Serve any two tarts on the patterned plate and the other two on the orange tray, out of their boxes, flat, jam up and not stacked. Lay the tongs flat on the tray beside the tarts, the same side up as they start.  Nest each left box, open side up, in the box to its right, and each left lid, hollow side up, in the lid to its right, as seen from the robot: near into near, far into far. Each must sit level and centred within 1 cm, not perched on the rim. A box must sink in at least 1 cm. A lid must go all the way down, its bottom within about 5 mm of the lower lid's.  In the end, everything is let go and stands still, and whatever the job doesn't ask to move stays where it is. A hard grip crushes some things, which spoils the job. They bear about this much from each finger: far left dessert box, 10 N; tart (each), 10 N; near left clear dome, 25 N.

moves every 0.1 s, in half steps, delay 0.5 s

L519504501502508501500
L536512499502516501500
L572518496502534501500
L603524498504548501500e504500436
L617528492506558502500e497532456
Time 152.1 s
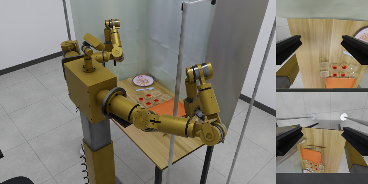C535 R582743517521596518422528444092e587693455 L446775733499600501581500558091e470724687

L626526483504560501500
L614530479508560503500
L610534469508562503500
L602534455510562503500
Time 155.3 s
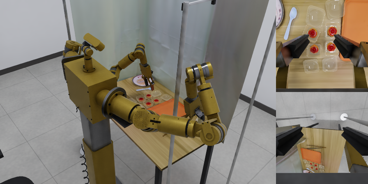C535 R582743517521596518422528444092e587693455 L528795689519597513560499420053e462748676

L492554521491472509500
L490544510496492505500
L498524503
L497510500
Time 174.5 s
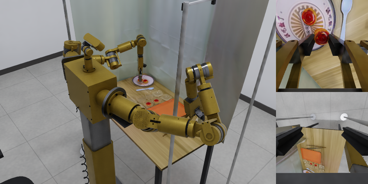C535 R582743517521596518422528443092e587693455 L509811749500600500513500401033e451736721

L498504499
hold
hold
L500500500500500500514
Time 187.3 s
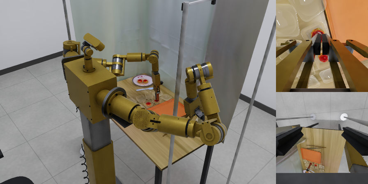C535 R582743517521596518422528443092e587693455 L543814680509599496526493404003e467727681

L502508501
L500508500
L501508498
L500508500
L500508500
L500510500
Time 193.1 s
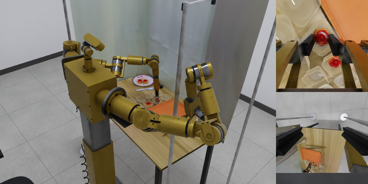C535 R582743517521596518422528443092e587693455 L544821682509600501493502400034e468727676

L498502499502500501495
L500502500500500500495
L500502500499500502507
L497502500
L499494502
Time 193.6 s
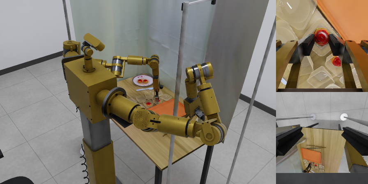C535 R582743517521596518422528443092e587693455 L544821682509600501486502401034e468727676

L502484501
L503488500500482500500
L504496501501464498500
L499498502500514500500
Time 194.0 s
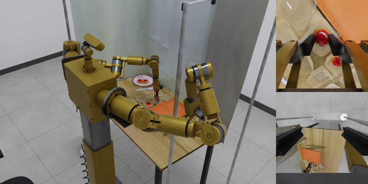C535 R582743517521596518422528443092e587693455 L544821682509600501486502401034e468727676

L496500499499570502500
L499498502500526500500e501494498
L500496500502470501500
L502480501500478500500
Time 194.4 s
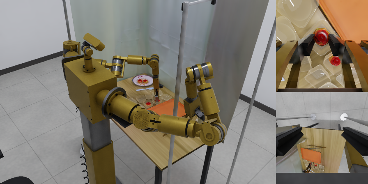C535 R582743517521596518422528443092e587693455 L543820682509600502497502400034e468727676

L500460500
L504452501
L503456502
L503474502
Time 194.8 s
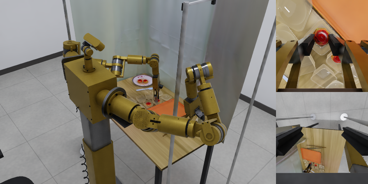C535 R582743517521596518422528443092e587693455 L543820682508600500481502402034e468727677

L503492502
hold
hold
hold
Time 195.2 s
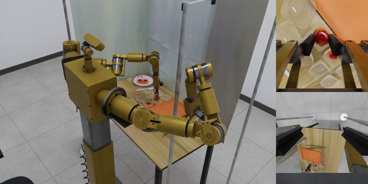C535 R582743517521596518422528443092e587693455 L543813681508600501486502401034e468724677

L503494485
L506490472
L512490442501490496500
L518492421500480493500
L519512413500474490500
L522526412499470487500
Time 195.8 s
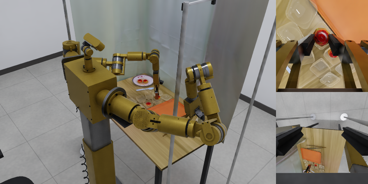C535 R582743517521596518422528443092e587693455 L543810681508600501487502401034e468723677

L508546449500484493500
L498562486501496498500
L495550496
L496532499e499502494
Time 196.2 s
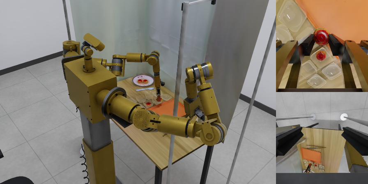C535 R582743517521596518422528443092e587693455 L547808668513599501499501400034e468724674

L498516499e501492496
L500504507
hold
hold
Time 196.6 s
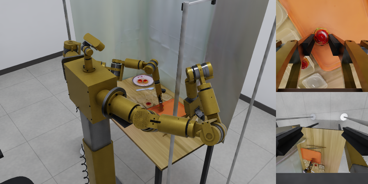C535 R582743517521596518422528443092e587693455 L549817658518598502509501400034e467730672

hold
L500500500500500500514
L500500500500500500513
L500500500500500500509
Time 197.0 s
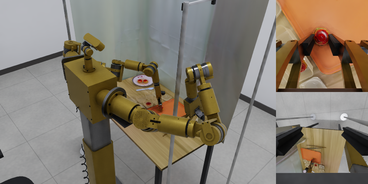C535 R582743517521596518422528443092e587693455 L548820657518598502510501400034e466731672

hold
hold
hold
L499482502
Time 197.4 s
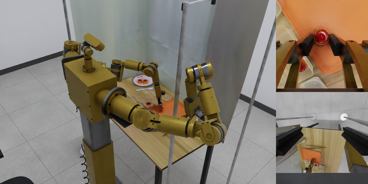C535 R582743517521596518422528443092e587693455 L548820658518598502510501400041e466731672

L496466502
L479442512499506504495
L460424518500510507495
L438446541499522512495
L415476559500534517495
L417508563501528518495
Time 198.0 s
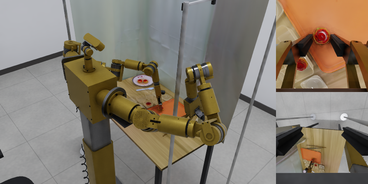C535 R582743517521596518422528443092e587693455 L548818658517598503510501400045e466730674

L430528555501524516495
L459536529500514510495
L491538513500502503495
L498522503500500500495
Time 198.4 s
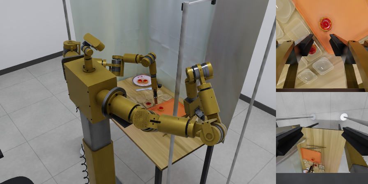C535 R582743517521596518422528443092e587693455 L536806663510600501496501400040e466728684

L497508500500500500495
L500502500500500500495
hold
hold
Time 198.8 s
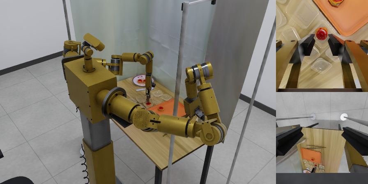C535 R582743517521596518422528443092e587693455 L525811672500600501482501402033e464733694

hold
hold
L501512498
L501524496500502500500
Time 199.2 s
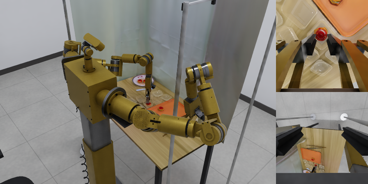C535 R582743517521596518422528443092e587693455 L525813672501600501481501402026e463734694

L498526499500502500509
L498522503500500500509
L499516502499522502507
L498512499499546502500
L498510499500482500500
L498508499500412500500
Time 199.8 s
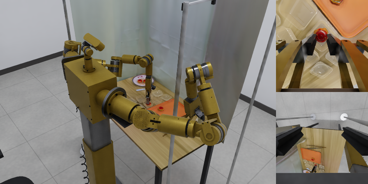C535 R582743517521596518422528443092e587693455 L525816671501600501481501402027e463735694

L500502497500492500500
L501498498500586500500
L502502501500508500500
L499506502502414501500
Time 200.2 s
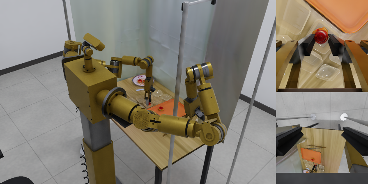C535 R582743517521596518422528443092e587693455 L525819672500600500470500405034e463737694

L498504499500492500500e498516486
L501498496498586499500e499508494
L499504494499508502500
L497508500502414501500
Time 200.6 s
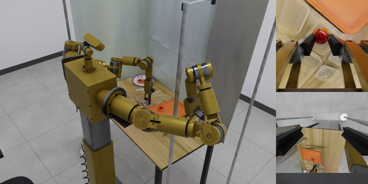C535 R582743517521596518422528443092e587693455 L525820671500600500471500404034e462738693

L498504496500492500500
L502498497498586499500
L500502503500508500500
L498508503502416501500
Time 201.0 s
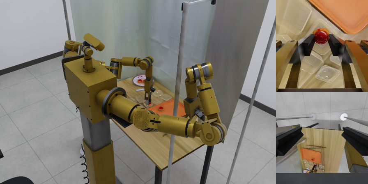C535 R582743517521596518422528443092e587693455 L525820672501600500471501404034e462739692

L500506497500470500500e498514489
L500502497498538499500e498506496
L500502497498528499500
hold
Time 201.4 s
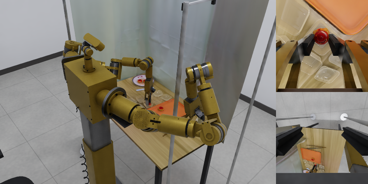C535 R582743517521596518422528443092e587693455 L525821671501600500471501404035e462740692

hold
hold
L500500500499500502495
L500500500499500502495
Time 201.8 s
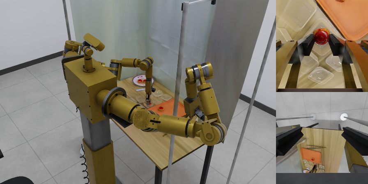C535 R582743517521596518422528443092e587693455 L525821672501600501481501402035e462741691

L500500500502500501495
L500500500500500500507
hold
L498494499
L497488500
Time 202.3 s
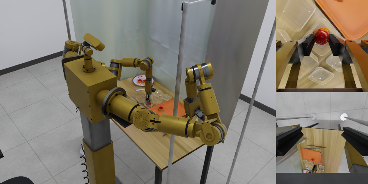C535 R582743517521596518422528443092e587693455 L525821671501600500480500402035e462741691

L498492499500480500500
L498498499502462501500
L501498498500516500500
L504494498498570499500
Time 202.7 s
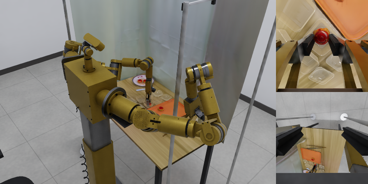C535 R582743517521596518422528443092e587693455 L525821671501600500480500402035e462741691

L500496503500524500500
L499498502502470501500
L500478497500478500500
L504458495
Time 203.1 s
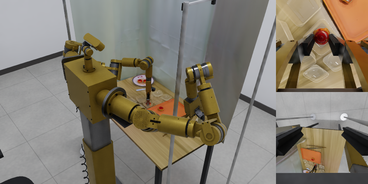C535 R582743517521596518422528443092e587693455 L524820672500600500490500401035e462741691

L506454499
L504454498
L503474500
L503490500
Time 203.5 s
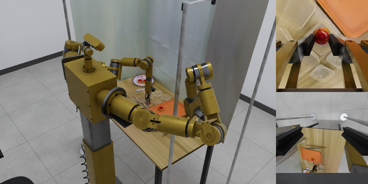C535 R582743517521596518422528443092e587693455 L524819672500600501480500402035e462739691

hold
hold
L507496488
L514490478
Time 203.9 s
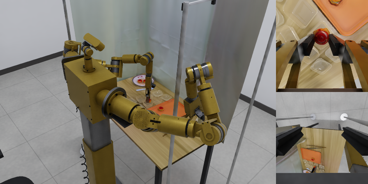C535 R582743517521596518422528443092e587693455 L525811672500600500481500402035e464735691

L528488448500496497500
L541490421501490496500
L542504409499488494500
L543516407500486493500
L522540442501492496500
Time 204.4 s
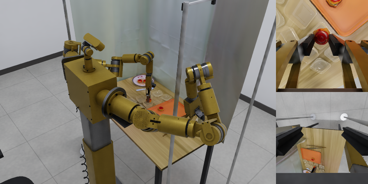C535 R582743517521596518422528443092e587693455 L525810670500600500482500402035e464734689

L514552498507496498500
L500548497e498502486
L499530504
L501512508
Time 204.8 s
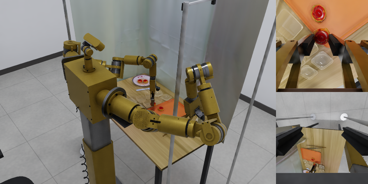C535 R582743517521596518422528443092e587693455 L533810654503600499490499401034e467728676

L499504502
hold
hold
L502500501500500500514
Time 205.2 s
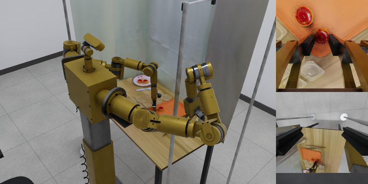C535 R582743517521596518422528443092e587693455 L536819648505600500493501400034e467725669

L500500500500500500514
L500500500500500500510
hold
hold
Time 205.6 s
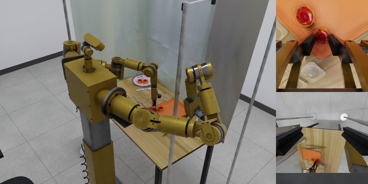C535 R582743517521596518422528443092e587693455 L536820649505600501493501400034e467725668

hold
hold
L500478500
L497458500
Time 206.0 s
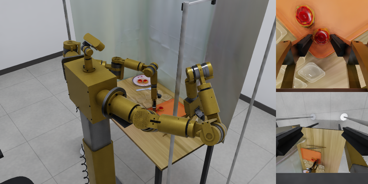C535 R582743517521596518422528443092e587693455 L536820649505600501493501400046e467725669

L514450461487488488500
L527448423475478477500
L528466404472478474495
L531484386471476472495
L528500374472478474495
L523508370475480477495
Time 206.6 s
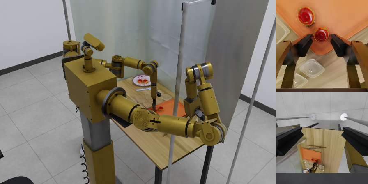C535 R582743517521596518422528443092e587693455 L536815646506600499495499400046e467724672

L523512370477480478495
L521512369477482478495
L521510377478482479495
L518512380477482481495
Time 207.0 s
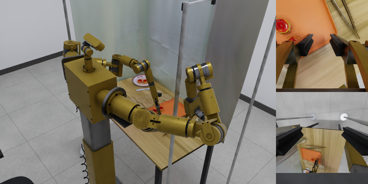C535 R582743517521596518422528443092e587693455 L544808625529594482512477403042e466730685

L512510412483488485495e480544446
L502512440490494493495
L498508472496496499495
L497504490500500500495
